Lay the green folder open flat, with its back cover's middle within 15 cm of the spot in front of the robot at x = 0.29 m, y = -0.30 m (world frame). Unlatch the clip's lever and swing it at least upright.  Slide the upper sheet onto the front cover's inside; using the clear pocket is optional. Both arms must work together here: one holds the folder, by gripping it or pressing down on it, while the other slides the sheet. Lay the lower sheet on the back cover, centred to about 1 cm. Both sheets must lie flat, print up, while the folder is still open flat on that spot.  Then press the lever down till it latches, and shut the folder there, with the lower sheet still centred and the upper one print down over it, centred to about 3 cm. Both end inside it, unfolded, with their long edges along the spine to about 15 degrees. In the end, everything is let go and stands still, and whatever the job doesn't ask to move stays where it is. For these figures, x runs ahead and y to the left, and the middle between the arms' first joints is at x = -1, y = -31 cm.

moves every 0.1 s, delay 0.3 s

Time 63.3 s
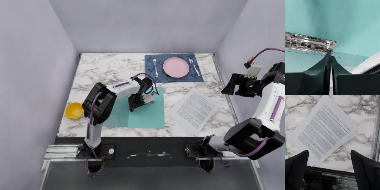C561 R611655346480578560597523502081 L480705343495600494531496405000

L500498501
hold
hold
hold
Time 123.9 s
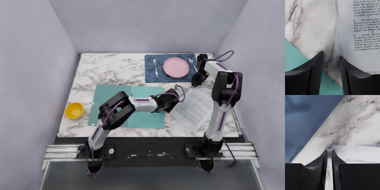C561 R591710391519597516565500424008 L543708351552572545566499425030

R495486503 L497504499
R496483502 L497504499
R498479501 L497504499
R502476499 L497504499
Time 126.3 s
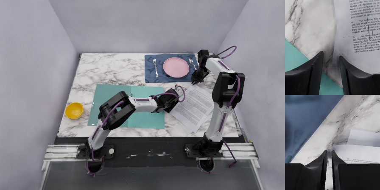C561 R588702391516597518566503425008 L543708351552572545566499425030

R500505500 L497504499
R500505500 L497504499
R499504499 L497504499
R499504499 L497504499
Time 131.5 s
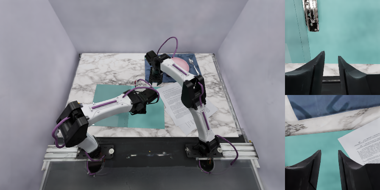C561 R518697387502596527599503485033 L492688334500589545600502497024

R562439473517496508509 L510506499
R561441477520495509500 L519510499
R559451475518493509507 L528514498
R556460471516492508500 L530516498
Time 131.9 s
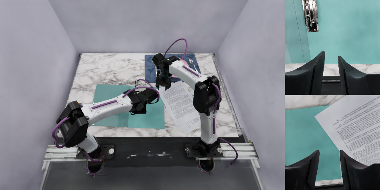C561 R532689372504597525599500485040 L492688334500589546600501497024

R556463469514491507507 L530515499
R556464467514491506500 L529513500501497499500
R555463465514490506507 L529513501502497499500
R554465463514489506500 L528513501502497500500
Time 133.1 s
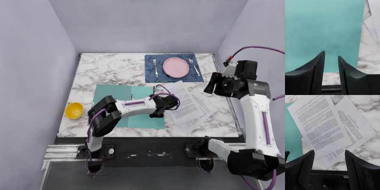C561 R585653346488578561598520493059 L517699332502590544600501494024

R495504497500496501500 L496500502502498501500
R497504497 L496500501
R498502498 L496500500
L497501499
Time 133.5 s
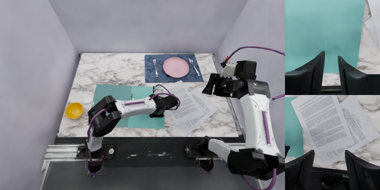C561 R583654346483578560598521500059 L517699333501590545600501495024

R500498500 L497501498
R500498500 L497501498
L498501498
L498501498
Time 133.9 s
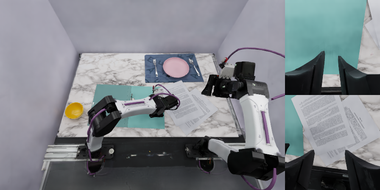C561 R583655345482579559598522501059 L516699334501589546600501496024

L498501498
L498501498
L498501498
L498500498
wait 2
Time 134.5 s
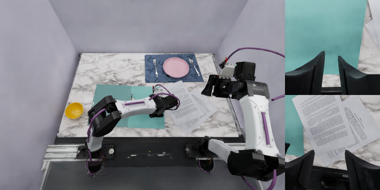C561 R582655345482578559598522502059 L516699334500589546600501496024

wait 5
L506500513503497500500
L511503527505494501500
L517504539508492501500
L522508548510490501500
L518513552510488502500
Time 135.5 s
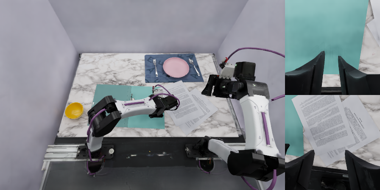C561 R583655345482578559598522501059 L516699334500589546600502496024

L515513554510487502500
L515511552510488502500
L512510546510489502500
L509510539508491502500
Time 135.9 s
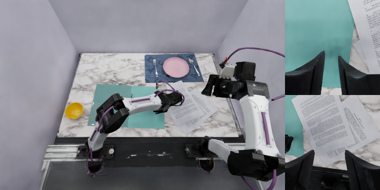C561 R583655345482578560598521501059 L523700344497585553600502503024

L503510528506493503500
L502509526505493502495
L501509524504493502495
L503509525504493502500
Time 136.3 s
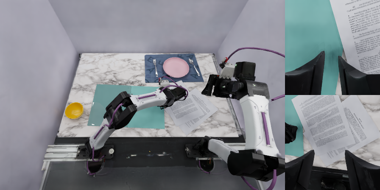C561 R583655345482578560598521501059 L528701355493580559599501510024

L502510524504494502500
L500512521503494502500
L499512520503495502500
L500510521503495502500
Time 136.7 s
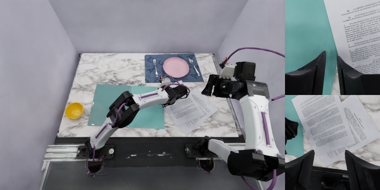C561 R583655345482578560598521501059 L530701359491578562599501514020

L500510521503495502500
L499510518503495502500
L497511515502496502500
L496511512502496502500
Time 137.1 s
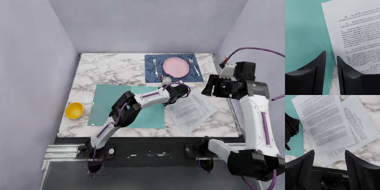C561 R583655345482578560598521501059 L531701362489577563599501516020

L496510512501496501500
L497510512501497501500
L497510512501497501500
L497509510501497501500
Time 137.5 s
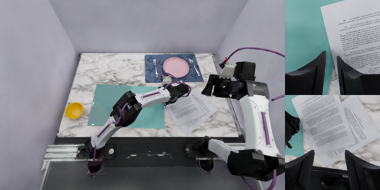C561 R583655345482578560598521501059 L531702363488576564599501517020

L498506507
L500501503
L502497501
L503497500
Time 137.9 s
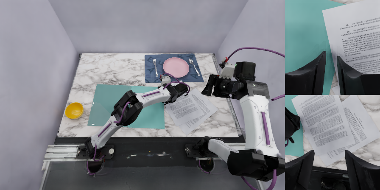C561 R583655345482578560598521501059 L530704365485576563598503519020

L503497500
L502498500
hold
hold
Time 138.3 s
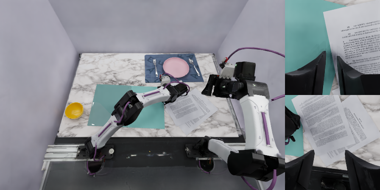C561 R583655345482578560598521501059 L530704366485576564598503520020

hold
L501504499
L501507499
L501510499
L500511498
L498514498
L497518497
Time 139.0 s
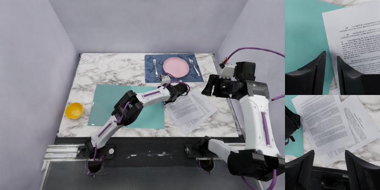C561 R583655345482578560598521501059 L530704366486575564598501520020

L496521496499501503500
L495521495498501503500
L494520495498501504500
L494517495498501504500
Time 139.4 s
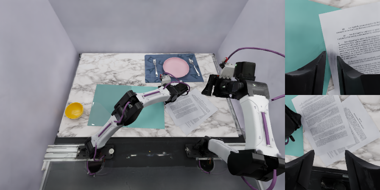C561 R583655345482578560598521501059 L531704367487575565598499520020

L495515495498501503500
L494515495498501503500
L494515495498501503500
L495512495498501503500
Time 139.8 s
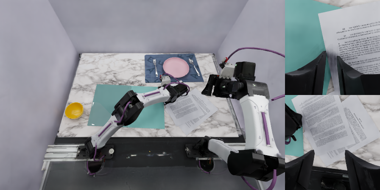C561 R583655345482578560598521501059 L531706367487575565598499520020

L498507497
L499505498
L499505498
L499505498
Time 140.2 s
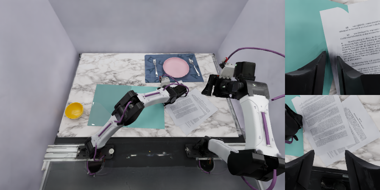C561 R583655345482578560598521501059 L530708366486575565598500520020

L499505498
L499504498
L498504498
L498504498
L498504498
L499504498
L499504498
L499504498498500501480
L499504498498500501480
L498504497498500502488
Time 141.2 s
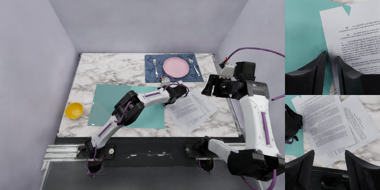C561 R583655345482578560598521501059 L530708366486574565598501520020

L497504497498500501492
L498504497498500501492
L498504497498500501492
L498500497
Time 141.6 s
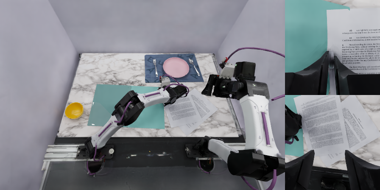C561 R583655345482578560598521501059 L531708367486574566598500520009

L499496498
L499492498
L499488498
L499485498
L499481498
L500477498
L501474500
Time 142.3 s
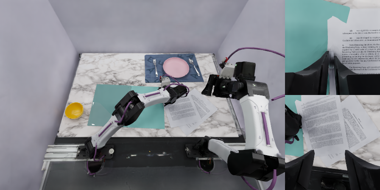C561 R583655345482578560598521501059 L531708367486574565598501520008

L503474502501500497492
L506475504502500496492
L508475505503499495492
L509475506504499494492
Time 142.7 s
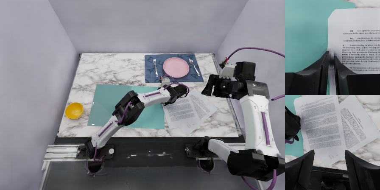C561 R583655345482578560598521501059 L529708365483576563598506519008

L509475507504499494492
L510475507505499494492
L509475507505499494492
L509478507505500494492
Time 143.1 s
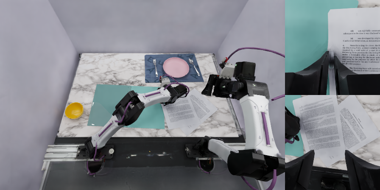C561 R583655345482578560598521501059 L528708364482577561598508519008

L507481506504500495492
L506482505504499495492
L506483505504500495492
L506483505504500495492
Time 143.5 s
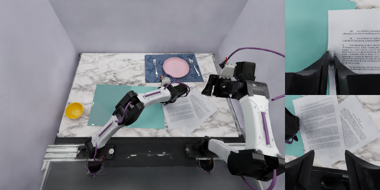C561 R583655345482578560598521501059 L528706365482577561598507519008

L505487504503500496492
L502494503
L499502501
L498507499
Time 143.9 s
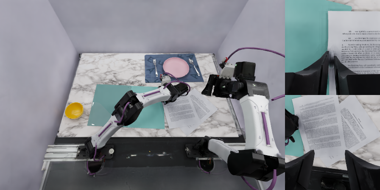C561 R583655345482578560598521501059 L530703365485576563598503519008

L497507499
L497506499
L497506499
L497506499
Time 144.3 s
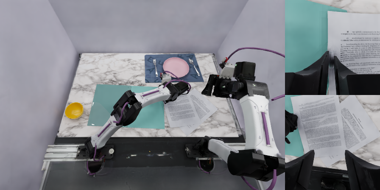C561 R583655345482578560598521501059 L531700366487575564598501519008

L497506499
L497506499
L497506499
R490509495497506501492 L490497499498502502492
R479518491494513501492 L483488499497505501492
R478519490493515501494 L482485500496505501492
R479518489494521500492 L482469503496507498492
R483517492495526499492 L485459506497508494492
R488516493496525499495 L487465502496508495492
R484518492495526499492 L481469501495509496492
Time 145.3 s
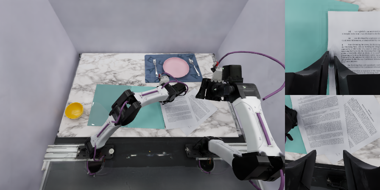C561 R574661342483583553597522497051 L526702365484577562598506517008

R484518493495529499492 L477474502494509496492
R488517495496527499494 L477483500493509498492
R485521493494527499492 L472481503493509497492
R486523492493529498492 L471479505493510496492
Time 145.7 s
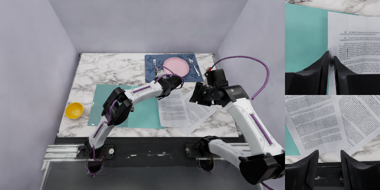C561 R567667338492587549596521479040 L520692367490578561599504511008

R488521492494526498494 L473482502493510496492
R485524488492526498491 L470480504494510496492
R486525487492528497492 L469481504494510496492
R489521488493525497495 L474486501494510496492
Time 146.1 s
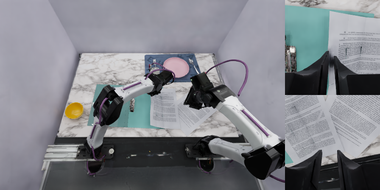C561 R558673336500590544590519461029 L509689368492582556600506506008

R486523487492526496492 L471489501494508496492
R485522487492528497492 L469492500495507496492
R489518489494524496494 L474494498495506496492
R485518489494524497494 L471493499496505496492
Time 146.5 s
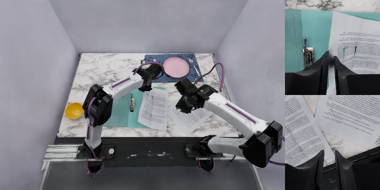C561 R550680332507594534581515443020 L498685370495585552600505501008

R482516490494526498494 L470492501496504495492
R484513492495523498500 L475494499497504495492
R480516491494522498493 L472494500497504495492
R478518490493523499494 L471495500497505495492
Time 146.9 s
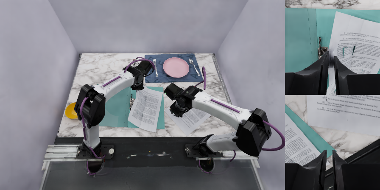C561 R543689328515596524568508427009 L487685370496588548600505499008

R483512492495518499500 L480495500497505495492
R486516494496513499500 L481495501498504495492
R488518498499508500500 L484496501498505496492
R485524501500505500500 L481498499498505496492
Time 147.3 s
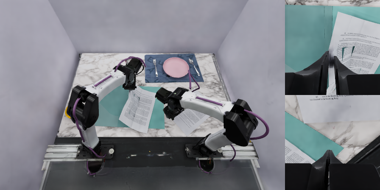C561 R536696326520597515554502416000 L475684370496590544600505500008

R485530500500504499500 L477497500498504496492
R492528499499503498500 L477496500499504495492
R498523498499503498500 L478496501499504495492
R502517499500503498500 L479496501499504495492
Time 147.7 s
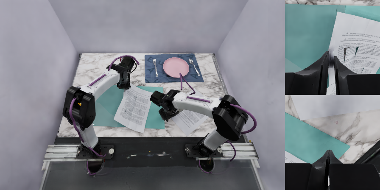C561 R530702325519597512548501413000 L468685370496591542600505499008

R504515498 L478497502499504495492
R506511497499502498500 L476499501499504496492
R507507496499501497500 L473501501499504496492
R509507495498501496500 L471502501499505496492
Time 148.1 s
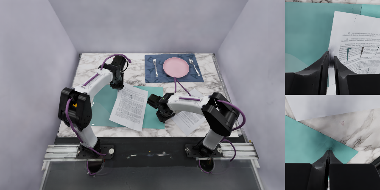C561 R527710326519597512547502412000 L458685371496592539600504500008

R509507495498501496500 L470503502500505495492
R509507495498501496500 L469503503500505495492
R509507495498501496500 L469503503501505495492
R509507495498501496500 L469502504501506495492
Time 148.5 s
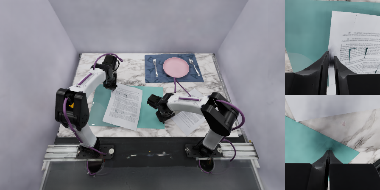C561 R527710326519597512547502412000 L447687371496593536600504500008

R509507495498501496500 L469504504501506495492
R509507495498501496500 L472506504501506495492
R509507495498501496500 L475509504501506495492
R509507495498501496500 L482515504501506496492
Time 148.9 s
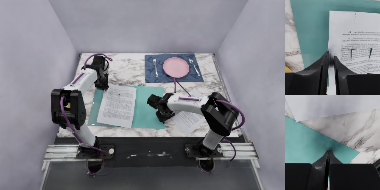C561 R527710326519597512547502412000 L435689371496594534600504501008

R509507495498501496500 L487519504501506496492
R509507495498501496500 L491524504500505496492
R509507495498501496500 L492527504500505495492
R508507495498501496500 L493526505500504495492
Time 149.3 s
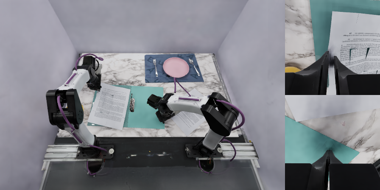C561 R527710326519597512547502412000 L424691371496594535600504500008

R509507495498501496500 L494524505501504495492
R509507495498501496500 L497520506501504495492
R509507495498501496500 L500515505501503495492
R509507495498501496500 L501513505501503495492
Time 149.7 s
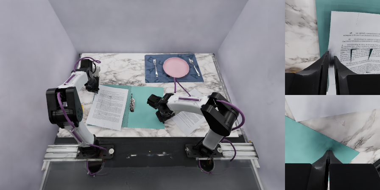C561 R527710326519597512547502412000 L420697371497594534600504499008

R509507495498501496500 L501513504501503495492
R509507495498501496500 L500515503500503495492
R509507495498501496500 L500517502500503495492
R509507495498501496500 L500517501500503495492
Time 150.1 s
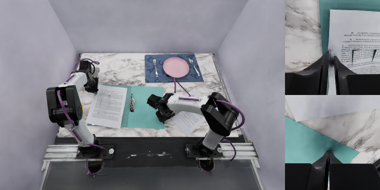C561 R527710326519597512547502412000 L418699372497594535600504499008

R509507495498501496500 L502514501500503495492
R509507495498501496500 L503511502500503495492
R509507495498501496500 L504509503500503495492
R509507495498501496500 L505508502500502495492
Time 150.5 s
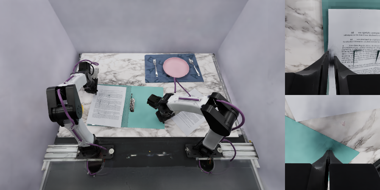C561 R527710326519597512547502412000 L416702372497594535600504498008

R508507495498501496500 L505508502500502495492
R509507495498501496500 L505507502500502495492
R509507495498501496500 L505507501500502495492
R509507495498501496500 L504505501500502497492
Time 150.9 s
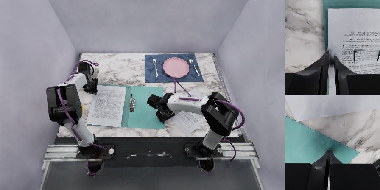C561 R527710326519597512547502412000 L416702372497593535600504498008

R509507495498501496500 L503502500
R509507495498501496500
R509507495498501496500
R509507495498501496500
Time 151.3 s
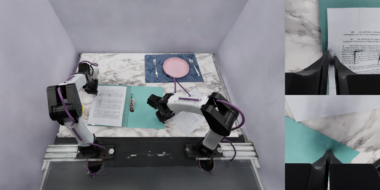C561 R527710326519597512547502412000 L417704372501594535600500496008

R508507495498501496500
R509507495498501496500
R509507495498501496500 L500499500500500500526
R509507495498501496500 L500499500500500500526
R509507495498501496500 L500499500500500500523
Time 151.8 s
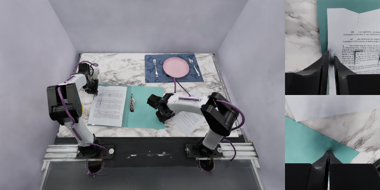C561 R527710326519597512547502412000 L417704372502593536600499496008

R509507495498501496500
R509507495498501496500
R509507495498501496500
R509507495498501496500
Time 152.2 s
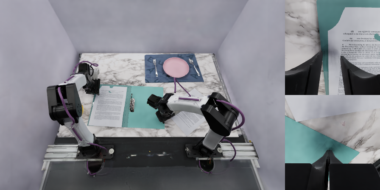C561 R527710326519597512547502412000 L417704372502593536600499496033

R509494495498501496500 L500488500
R509481495498501496500 L500477500
R508468495498501496500 L500467500
R507456496499501497500 L499455504
R508449500500500497514 L504450506502500498500
R511448502501500495506 L510450505502501495500
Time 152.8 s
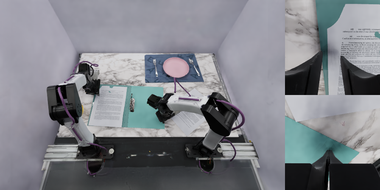C561 R527710326519597512547502412000 L418704371503594533600499496033

R522458515504496488514 L530460503498504484500
R532467529507492481506 L549470501495507474500
R541473541510489475521 L564476500493510467500
R546477549512487471513 L572484499490511462500
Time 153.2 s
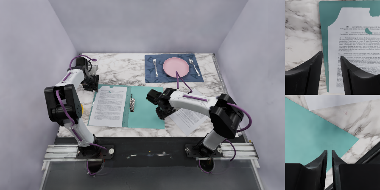C561 R525698328518597514547504412007 L418694373505594534600497495033

R539484536508490475509 L578489497488511460505
R531488520505493481500 L579487497487511459505
R523490508502495487500 L579481499488510458505
R519491504501497490500 L578477501489510458500
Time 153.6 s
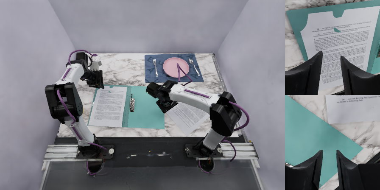C561 R530691339529592525555506416027 L432689375532590528595470487034

R517492503500498491500 L558478500492507468500
R516492503500499492500 L537480498494504478500
R514492502500500493500 L520482497496501487500
R510495502500500495500 L511483500497500492500
